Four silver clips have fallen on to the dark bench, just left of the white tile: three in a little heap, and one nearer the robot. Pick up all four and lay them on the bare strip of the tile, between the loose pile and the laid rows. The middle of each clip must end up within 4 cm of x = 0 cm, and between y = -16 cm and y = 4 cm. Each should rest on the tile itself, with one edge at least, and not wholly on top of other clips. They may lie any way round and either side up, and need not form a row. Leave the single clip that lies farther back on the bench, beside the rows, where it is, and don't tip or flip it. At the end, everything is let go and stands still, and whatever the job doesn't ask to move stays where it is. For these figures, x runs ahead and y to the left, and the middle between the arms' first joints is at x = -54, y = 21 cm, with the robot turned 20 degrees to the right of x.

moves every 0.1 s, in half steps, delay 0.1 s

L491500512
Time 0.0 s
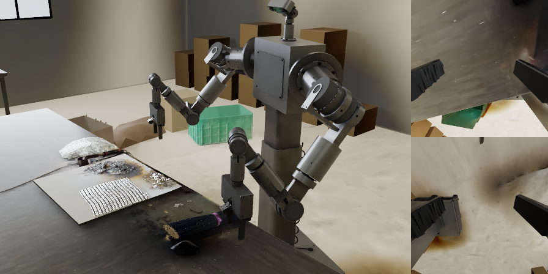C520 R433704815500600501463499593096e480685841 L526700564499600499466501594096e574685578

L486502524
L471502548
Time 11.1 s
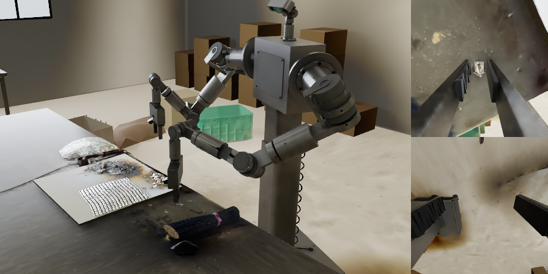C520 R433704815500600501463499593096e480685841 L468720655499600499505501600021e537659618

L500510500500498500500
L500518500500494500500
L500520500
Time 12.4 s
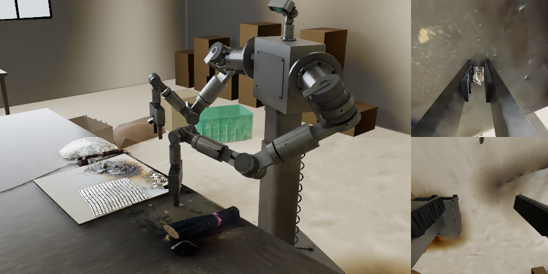C520 R433704815500600501463499593096e480685841 L468726655499600499502501600013e538661618

L500500500500500500495
L500500500500500500495
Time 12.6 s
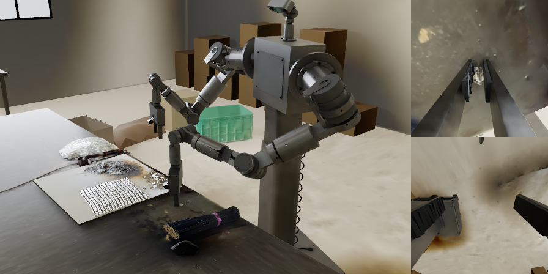C520 R433704815500600501463499593096e480685841 L468726655499600499502501600012e538661618

L500500500500500500507
hold
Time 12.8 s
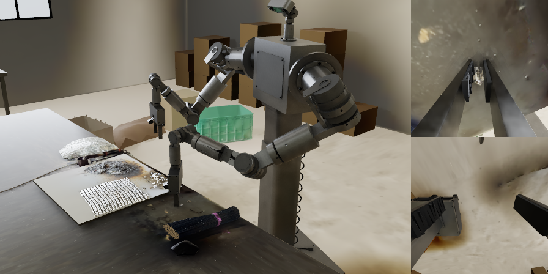C520 R433704815500600501463499593096e480685841 L468726655499600499502501600012e538661618

hold
hold
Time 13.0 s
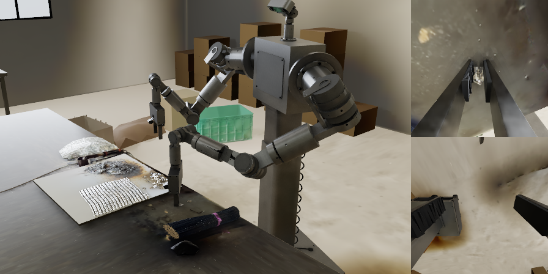C520 R433704815500600501463499593096e480685841 L468726655499600499502501600012e538661618

hold
L500484500
L500470500
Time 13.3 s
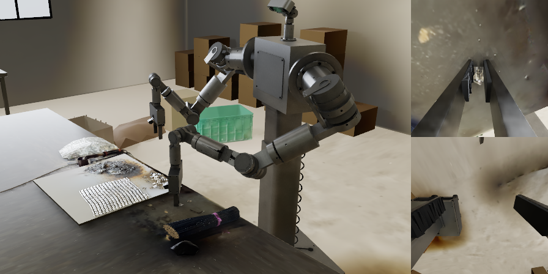C520 R433704815500600501463499593096e480685841 L469725655499600499502501600012e538661618

L479448512505508509500
L462430522506514518500
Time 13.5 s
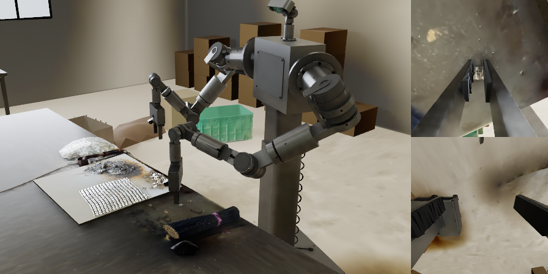C520 R433704815500600501463499593096e480685841 L468721656498600499504501600012e537660618

L427454539507522532500
L395482557510532543500
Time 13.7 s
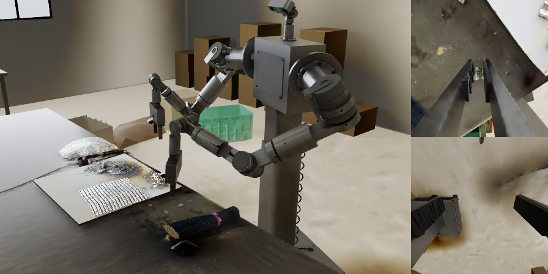C520 R433704815500600501463499593096e480685841 L461714660488599503511499599012e536658617

L403494555507528538500
L411500549503522533500
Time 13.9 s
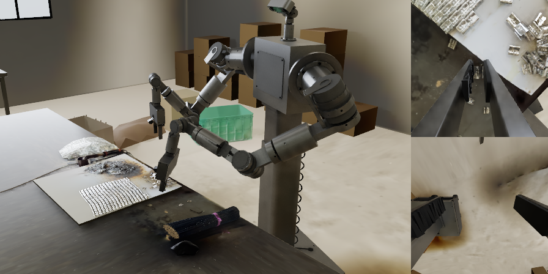C520 R433704815500600501463499593096e480685841 L449713666473596509523498597012e535658617

L430508540500514520500
L447514529499506508500
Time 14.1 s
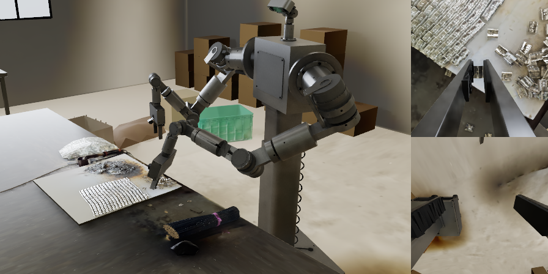C520 R433704815500600501463499593096e480685841 L442713670464593512530499595012e535657619

L466516519
L483516508
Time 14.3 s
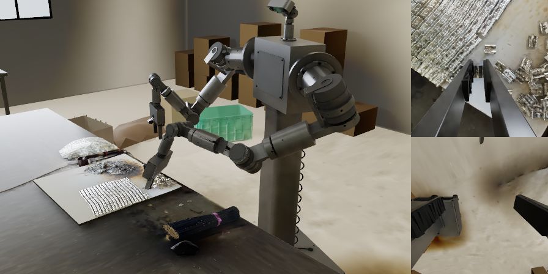C520 R433704815500600501463499593096e480685841 L435714674461591513532501595012e533654623

L492508503500500500514
L498502501500500500509
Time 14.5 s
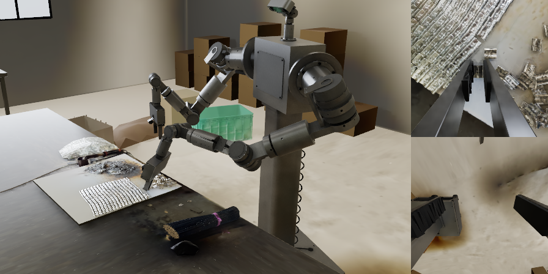C520 R433704815500600501463499593096e480685841 L433716675461591513532501595012e533652625

hold
hold
